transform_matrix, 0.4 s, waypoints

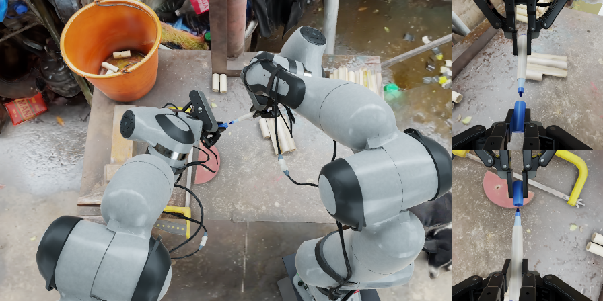R 494 -256 149, -3 36 -93, 99 10 1, 18. L 483 -140 139, 8 -67 -74, -99 -10 -1, 17. Camera 3 -8 1372, 31 -10 -95, -30 -95 0
right matrix: -0.095 0.995 -0.031 0.494 0.927 0.100 0.361 -0.256 0.362 0.005 -0.932 0.149; gripper: 0.018
left matrix: 0.066 -0.995 0.076 0.483 -0.735 -0.100 -0.671 -0.140 0.675 -0.012 -0.737 0.139; gripper: 0.017

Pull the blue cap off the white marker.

right matrix: -0.091 0.995 -0.038 0.496 0.926 0.098 0.365 -0.256 0.366 -0.002 -0.930 0.144; gripper: 0.000
left matrix: 0.067 -0.995 0.076 0.483 -0.734 -0.100 -0.671 -0.140 0.675 -0.011 -0.737 0.139; gripper: 0.000
